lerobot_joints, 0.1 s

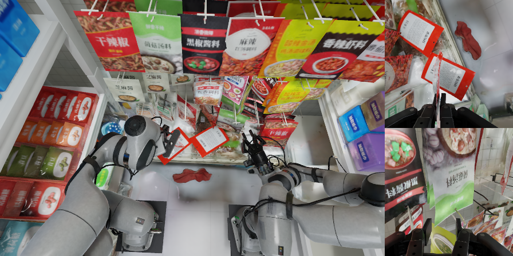R joints -96 45 45 -163 97 103 -21, 421 -262 334, 86 44 25, -45 89 0, 40. L joints -17 -51 -3 -170 -5 136 99, 327 161 411, 27 -13 -95, -87 40 -30, 6. Camera -37 23 1277, 45 1 -89, 4 -100 1
{"right_j1.pos": -96.5, "right_j2.pos": 44.6, "right_j3.pos": 44.6, "right_j4.pos": -163.4, "right_j5.pos": 96.8, "right_j6.pos": 103.0, "right_j7.pos": -20.6, "right_grip.pos": 45, "left_j1.pos": -17.0, "left_j2.pos": -51.0, "left_j3.pos": -2.8, "left_j4.pos": -170.0, "left_j5.pos": -5.0, "left_j6.pos": 136.3, "left_j7.pos": 98.5, "left_grip.pos": 7}

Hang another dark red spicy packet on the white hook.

{"right_j1.pos": -92.9, "right_j2.pos": 47.6, "right_j3.pos": 47.2, "right_j4.pos": -160.3, "right_j5.pos": 104.2, "right_j6.pos": 104.2, "right_j7.pos": -22.5, "right_grip.pos": 44, "left_j1.pos": -17.0, "left_j2.pos": -51.0, "left_j3.pos": -2.8, "left_j4.pos": -170.0, "left_j5.pos": -5.0, "left_j6.pos": 136.3, "left_j7.pos": 98.5, "left_grip.pos": 0}
